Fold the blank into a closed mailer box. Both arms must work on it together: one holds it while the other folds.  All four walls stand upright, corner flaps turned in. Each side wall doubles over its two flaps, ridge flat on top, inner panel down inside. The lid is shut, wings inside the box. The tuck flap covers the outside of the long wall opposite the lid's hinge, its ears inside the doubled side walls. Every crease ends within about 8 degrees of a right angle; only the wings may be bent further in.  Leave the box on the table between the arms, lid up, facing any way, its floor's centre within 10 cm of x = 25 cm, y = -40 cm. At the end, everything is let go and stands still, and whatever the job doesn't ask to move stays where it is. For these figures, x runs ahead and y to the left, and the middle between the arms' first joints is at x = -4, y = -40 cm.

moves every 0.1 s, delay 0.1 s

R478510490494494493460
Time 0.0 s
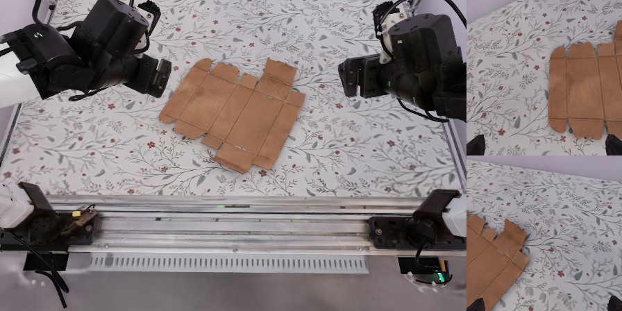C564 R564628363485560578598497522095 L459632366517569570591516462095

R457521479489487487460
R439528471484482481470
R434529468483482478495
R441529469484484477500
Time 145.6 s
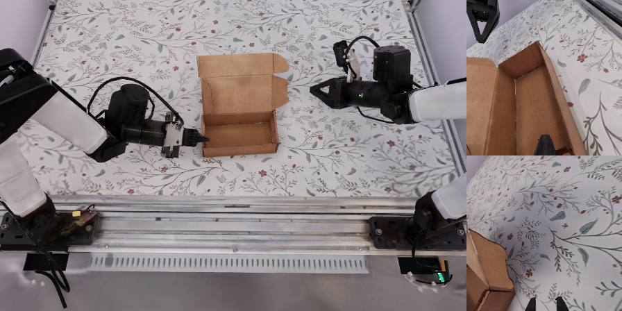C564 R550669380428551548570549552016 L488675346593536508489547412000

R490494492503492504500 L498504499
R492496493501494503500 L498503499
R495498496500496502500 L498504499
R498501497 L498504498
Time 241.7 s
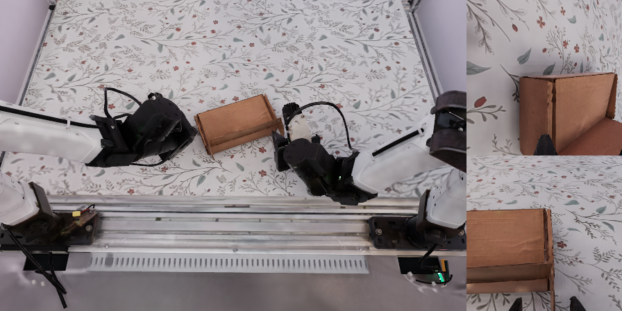C564 R530677354468542585594500535037 L480675352548567557566430527000

R501500506 L502507499
R501501505 L503507499
R501500505 L503506499
R500500503 L503506500
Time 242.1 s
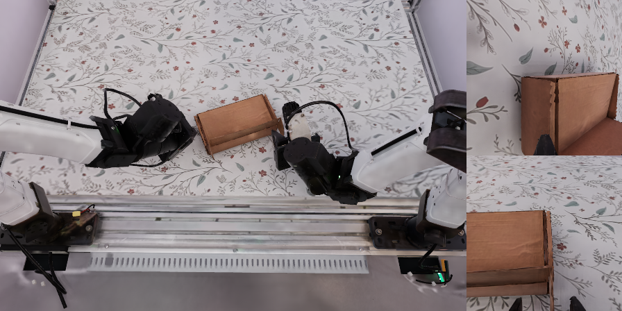C564 R530677355468542585594500535037 L480676352548567557566430527000

L502506499
L502503499
L502501499
L502499499
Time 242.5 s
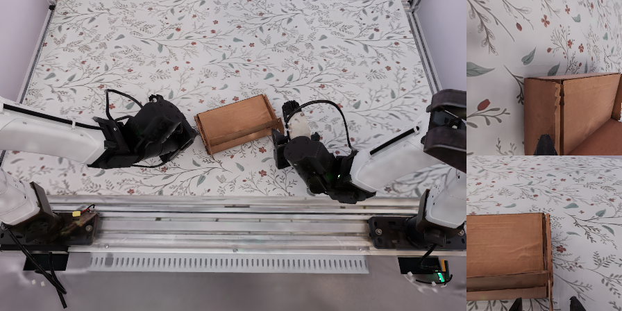C564 R530677355468541586594500535037 L480677352548567557566430527000

hold
hold
hold
R502501500500500500463 L499498499
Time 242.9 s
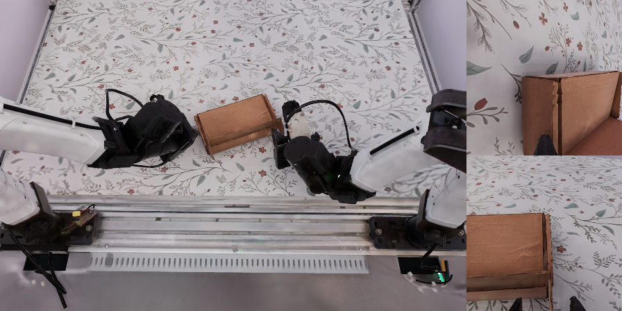C564 R530677355468541586594500535037 L480677352548567556566430526000

R503501500500500500463 L497496498
R503501500500500500478 L496489498
R504501500 L494483499
R504501500 L495477504
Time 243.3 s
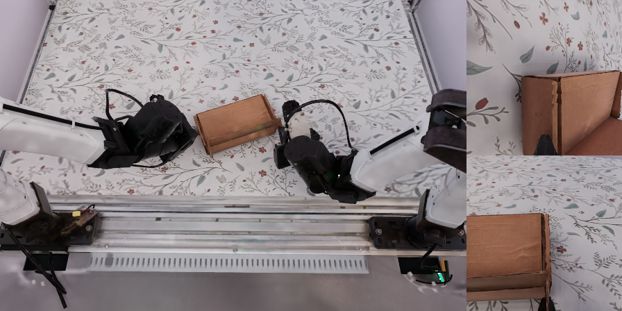C564 R530677355468541585594500535000 L480677352548567556567430526000

R504501500 L498473509
R504501499 L504476517
R504501499 L510479523
R503501499 L513486525
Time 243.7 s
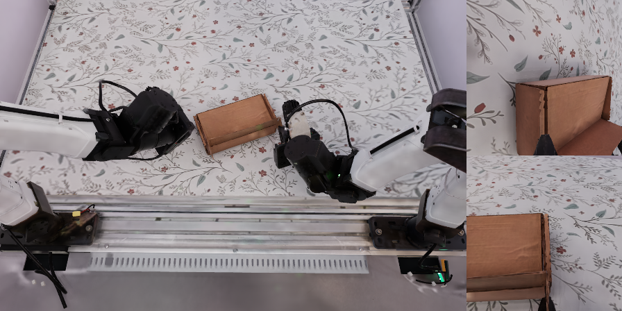C564 R530677356468541585594501535000 L479671355548567557566430527000

R503501499 L514496525
R503501499 L511506521499502501500
R502501499 L510507518
R502501500 L508501513
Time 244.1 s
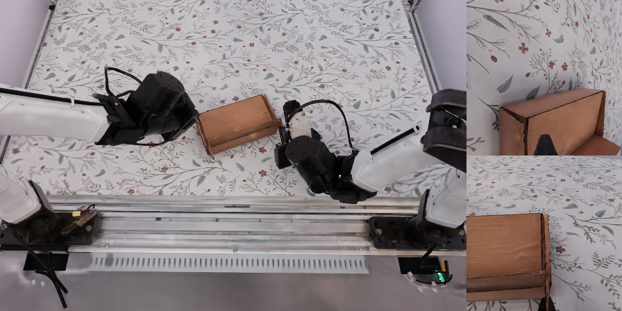C564 R530677355468541585594501535000 L481672362547568556567431528000

L510496509502502497500
L512494507502502496500
L511495506502501497500
L509498505502501497500
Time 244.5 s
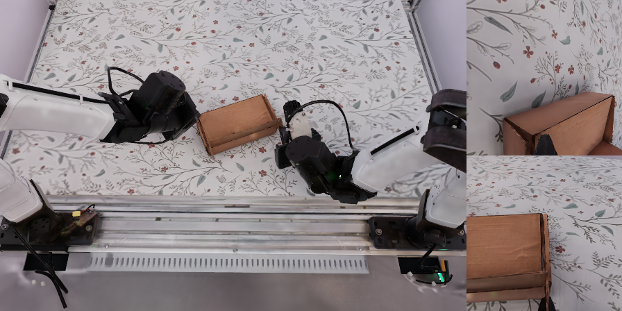C564 R530677355468541586594501535000 L481675364547569555568432528000

L508497505502500497500
L508496505502500497500
L506498504
L504500503
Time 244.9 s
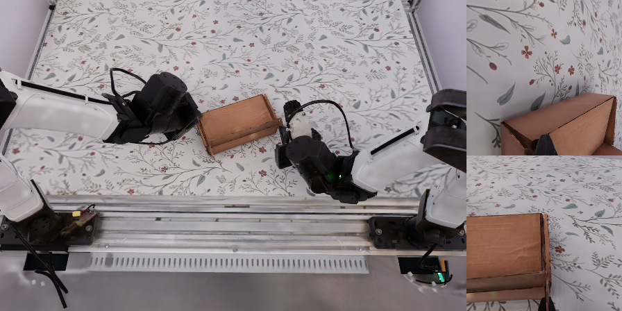C564 R530677356468540586594501535000 L482676365548568555567431527000

L503501501
L501503500
L500504499
L499506498
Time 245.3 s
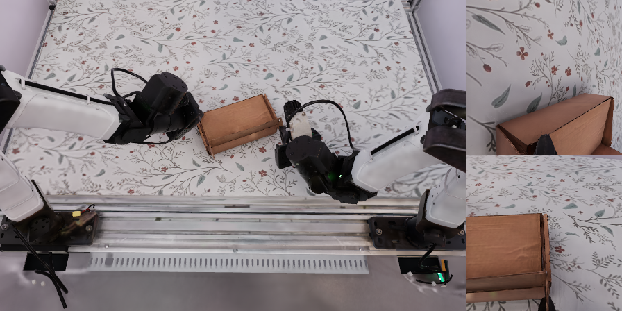C564 R530677356468540586594501535000 L483676365549567556566430526000

L498506498
L498505498
L498506498
L498506497
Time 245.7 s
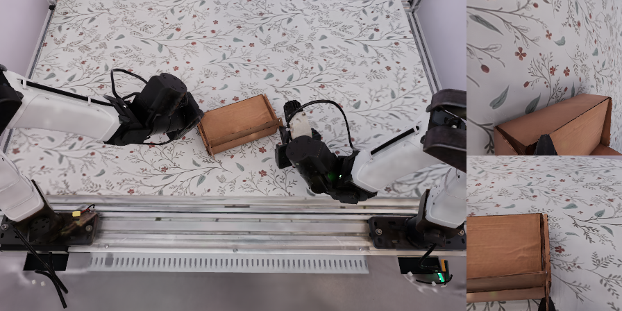C564 R530677356468540586594501535000 L483676365549566557566429526000

L498506498
L497505497
L497505497
L497505497
